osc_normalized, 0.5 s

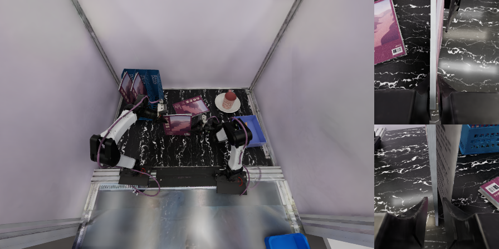R 284 -32 95, 6 100 -4, 100 -6 -5, 23. L 281 120 199, 13 -86 -50, -99 -15 0, 6. Camera -189 -31 975, 50 2 -86, 5 -100 1

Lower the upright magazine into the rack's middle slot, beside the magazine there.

[0.026, -0.176, 0.043, 0.007, -0.001, -0.052, 0.46, -0.014, 0.089, 0.392, 0.003, 0.040, 0.168, 1.00]
